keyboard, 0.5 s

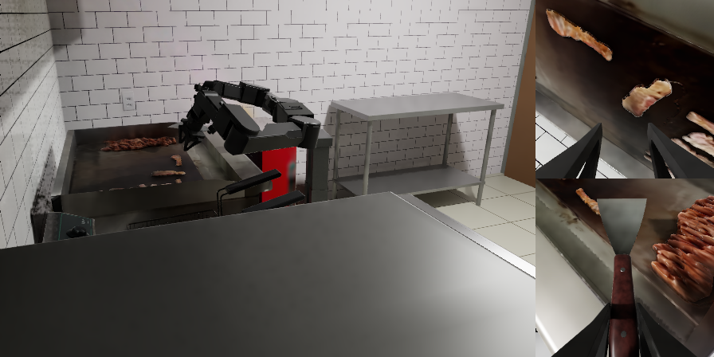R -341 493 2284, -32 67 -67, -90 0 43, 24. L -330 512 1791, -50 84 20, 50 47 -73, 44. Base. Camera 995, 0 34 94, 100 0 0

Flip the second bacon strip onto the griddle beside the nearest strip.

R> x24 L> a20 r17 s16 i34 q60 l12
